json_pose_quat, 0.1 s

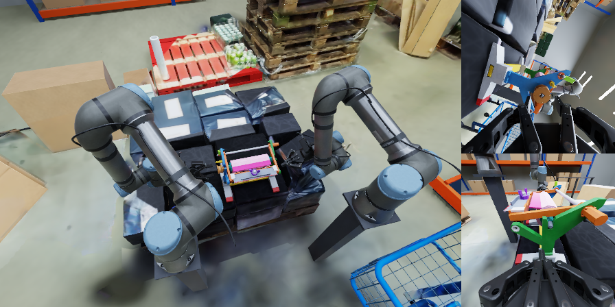R 367 -183 117, 0 87 -50, 100 0 0, 0. L 387 210 161, -1 -100 0, 40 0 92, 56. Camera -264 245 1146, 59 -12 -79, -22 -98 -1
{"right": {"position": [0.367, -0.183, 0.117], "rotation": [0.353, -0.612, -0.613, -0.353], "gripper": 0.000}, "left": {"position": [0.387, 0.210, 0.161], "rotation": [0.693, 0.691, 0.142, -0.149], "gripper": 0.056}}

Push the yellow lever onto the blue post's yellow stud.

{"right": {"position": [0.367, -0.183, 0.116], "rotation": [0.352, -0.612, -0.613, -0.354]}, "left": {"position": [0.386, 0.213, 0.161], "rotation": [0.693, 0.690, 0.143, -0.150]}}
